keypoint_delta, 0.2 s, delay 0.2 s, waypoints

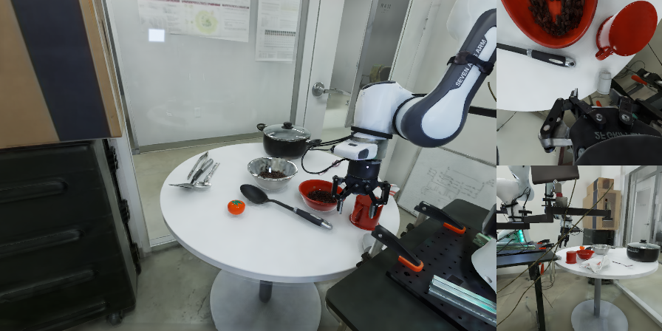R 304 406 531, -1 99 -17, 96 -4 -26, 71. Camera 506, 1 45 89, 100 -3 0

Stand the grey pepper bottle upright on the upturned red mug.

R539500489484494488494501490
